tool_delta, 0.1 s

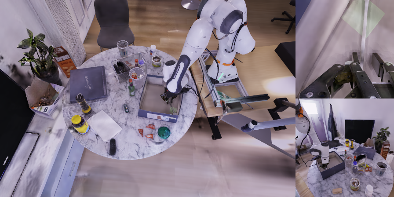R 168 1119 673, 8 97 -23, -95 1 -31, 28. Camera 1136, 0 85 53, 100 0 0

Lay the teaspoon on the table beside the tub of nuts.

R498501501500499499501
